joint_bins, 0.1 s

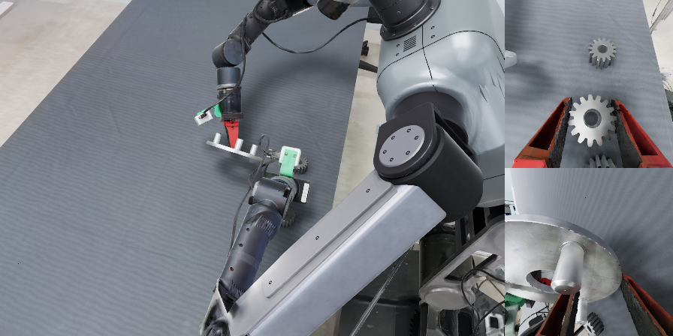R joints 14 141 -76 14 -47 26, 352 -68 61, -23 69 -68, 28 -62 -73, 44. L joints 6 142 -43 53 52 -7, 199 2 38, -1 -71 -70, -100 2 0, 42. Camera 122 614 829, 17 -62 -77, -97 -26 0

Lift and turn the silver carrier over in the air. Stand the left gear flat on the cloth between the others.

127 127 126 135 133 109 55 133 131 128 136 132 121 54
